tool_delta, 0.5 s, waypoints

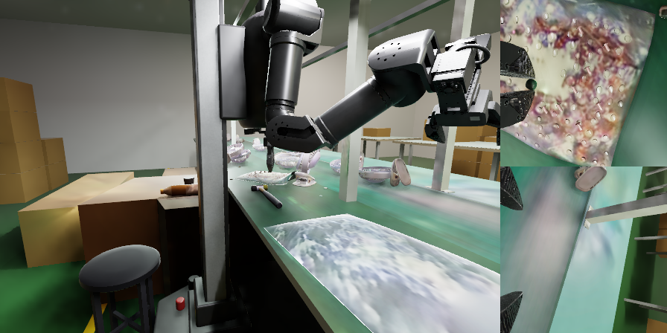R 526 54 581, 64 58 50, 62 0 -79, 92. L 100 226 1180, 1 100 0, 26 0 97, 13. Camera 264, 0 18 98, 100 1 0

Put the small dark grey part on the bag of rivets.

L500500506500500500512
